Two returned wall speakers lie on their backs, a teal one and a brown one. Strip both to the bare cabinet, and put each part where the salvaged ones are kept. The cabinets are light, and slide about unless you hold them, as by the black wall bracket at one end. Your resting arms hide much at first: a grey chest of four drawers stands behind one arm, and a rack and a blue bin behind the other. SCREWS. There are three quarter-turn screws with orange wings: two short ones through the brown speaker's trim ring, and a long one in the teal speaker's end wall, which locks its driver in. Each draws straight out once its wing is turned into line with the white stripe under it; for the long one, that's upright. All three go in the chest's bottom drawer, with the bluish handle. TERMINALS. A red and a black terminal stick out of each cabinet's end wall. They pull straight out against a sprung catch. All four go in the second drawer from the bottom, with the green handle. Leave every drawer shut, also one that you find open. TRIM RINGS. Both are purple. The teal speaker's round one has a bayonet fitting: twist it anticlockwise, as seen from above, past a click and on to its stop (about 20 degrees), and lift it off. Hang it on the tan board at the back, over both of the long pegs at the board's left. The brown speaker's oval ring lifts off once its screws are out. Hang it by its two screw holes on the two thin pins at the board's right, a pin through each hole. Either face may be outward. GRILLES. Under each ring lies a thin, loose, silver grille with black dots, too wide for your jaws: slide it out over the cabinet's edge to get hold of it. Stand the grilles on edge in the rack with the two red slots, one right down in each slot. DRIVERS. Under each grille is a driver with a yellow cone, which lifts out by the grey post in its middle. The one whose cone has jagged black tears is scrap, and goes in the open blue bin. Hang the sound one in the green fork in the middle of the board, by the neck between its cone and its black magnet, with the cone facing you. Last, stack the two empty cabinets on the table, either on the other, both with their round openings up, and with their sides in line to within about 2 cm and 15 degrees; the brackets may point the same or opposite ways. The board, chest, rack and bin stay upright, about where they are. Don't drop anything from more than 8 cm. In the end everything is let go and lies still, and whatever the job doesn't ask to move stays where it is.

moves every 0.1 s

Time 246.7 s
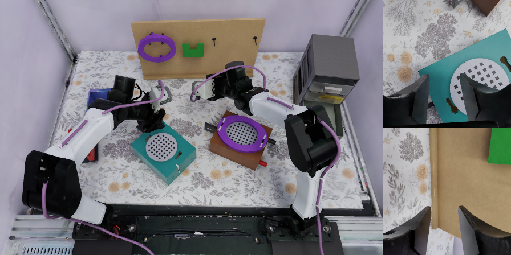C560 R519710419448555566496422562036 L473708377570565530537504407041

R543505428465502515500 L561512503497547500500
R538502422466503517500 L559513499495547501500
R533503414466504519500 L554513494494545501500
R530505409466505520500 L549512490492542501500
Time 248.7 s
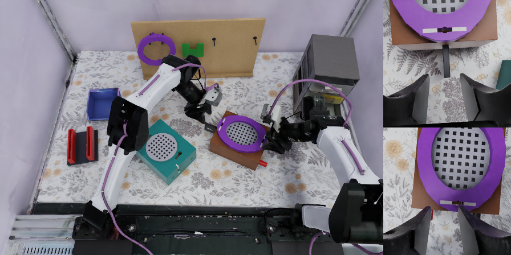C560 R553712357429565526534499594036 L510721386567567467456500410041

R498499495
R499499498
hold
hold
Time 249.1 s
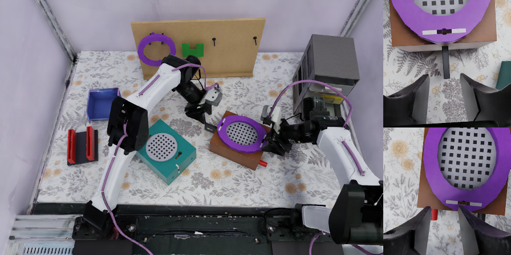C560 R553712356428565525533501594036 L510720386567566467456500410041

R500499502
R500499502
R501499502
R501499502
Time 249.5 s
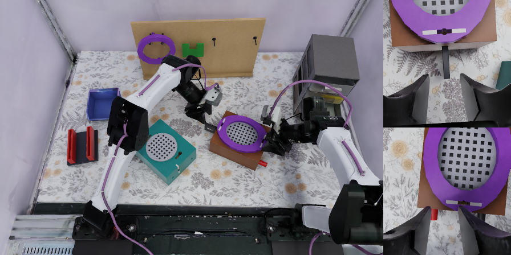C560 R553712356428565525533501594036 L510720386567566467456500410041

R501499502
R500499502
R500499502
R500499502
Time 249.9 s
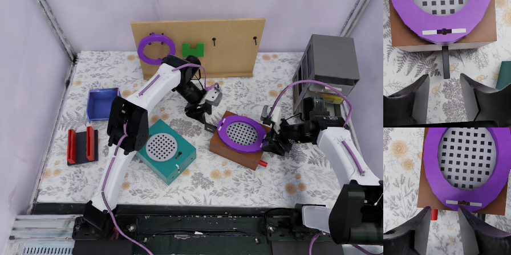C560 R553712356428565525533501594036 L510720386567566467456500410041

R501499502
R501499502
R501499502
R500499502
